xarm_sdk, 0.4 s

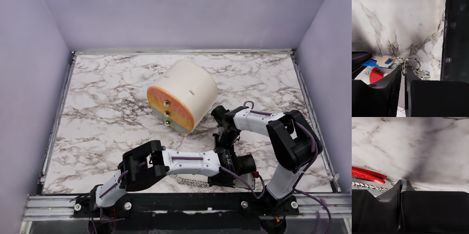R 160 -125 13, -25 24 -94, -17 -96 -20, 3. L 99 -107 20, 9 -17 -98, -98 15 -12, 9. Camera -164 38 965, 49 0 -87, -1 -100 0
right.set_servo_cartesian([160.5, -125.0, 12.8, -167.8, 16.5, -6.5])
right.set_gripper_position(33)
left.set_servo_cartesian([99.3, -106.6, 19.8, -173.2, -8.8, -99.8])
left.set_gripper_position(85)

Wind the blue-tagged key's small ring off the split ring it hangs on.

right.set_servo_cartesian([158.5, -125.0, 12.8, -167.7, 16.5, -6.3])
right.set_gripper_position(0)
left.set_servo_cartesian([96.4, -110.4, 29.7, -173.4, -11.9, -100.3])
left.set_gripper_position(0)
